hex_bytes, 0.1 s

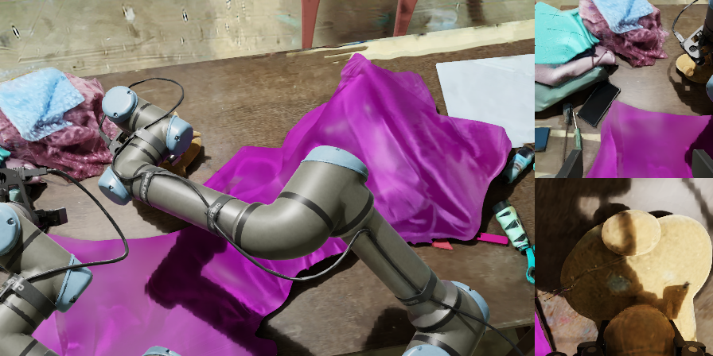R -243 1652 965, 19 97 17, -68 0 74, 46. L -430 1275 605, -13 87 48, 98 3 20, 87. Camera 1720, 0 88 48, 100 0 0

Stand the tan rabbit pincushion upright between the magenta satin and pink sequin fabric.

80580180C800800800EEA80080080080080080000B
